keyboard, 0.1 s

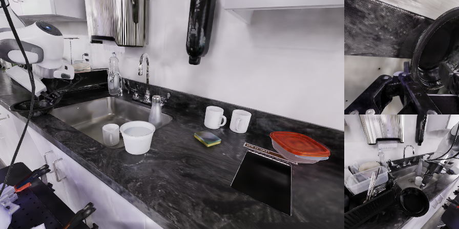R -534 271 704, -41 86 31, -85 -48 22, 46. Camera 490, 3 38 92, 100 -8 0

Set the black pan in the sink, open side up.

> a3 f6 w3
